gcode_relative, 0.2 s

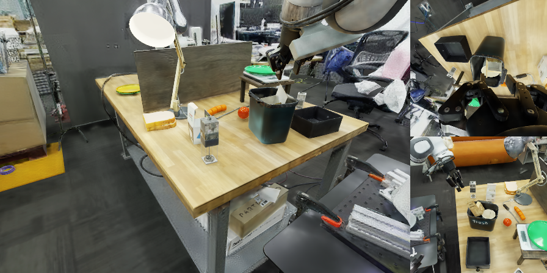R 394 6 286, 34 -42 -84, 44 86 -25, 46. Camera 17 564 431, 71 -50 -49, -58 -81 -1

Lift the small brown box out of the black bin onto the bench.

G91 G1 X2.5 Y-3.8 Z-3.1 A-0.7 B-0.6 C-0.1 S45.8
